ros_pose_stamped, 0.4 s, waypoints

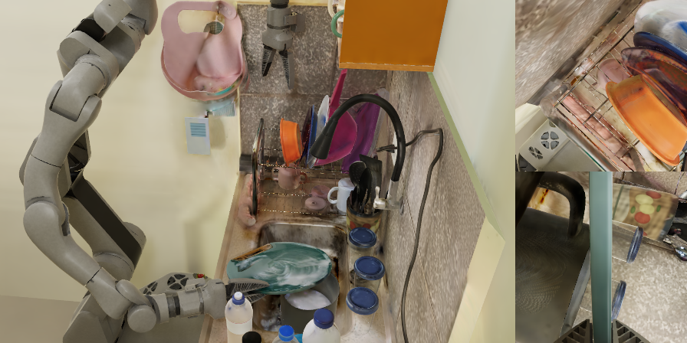R 464 -321 182, 91 41 -7, -6 31 95, 12. L 451 236 554, -1 -1 -100, 70 -71 0, 119. Camera 553 -1302 1246, -9 82 -56, 99 11 0
right_pose: {position: {x: 0.4640, y: -0.3211, z: 0.1815}, orientation: {x: 0.296, y: 0.670, z: 0.507, w: 0.454}}
right_gripper: {position: 0.0124}
left_pose: {position: {x: 0.4510, y: 0.2362, z: 0.5537}, orientation: {x: 0.925, y: 0.381, z: -0.005, w: 0.005}}
left_gripper: {position: 0.1191}

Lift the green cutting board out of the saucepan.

right_pose: {position: {x: 0.4655, y: -0.3218, z: 0.1866}, orientation: {x: 0.294, y: 0.663, z: 0.514, w: 0.459}}
right_gripper: {position: 0.0000}
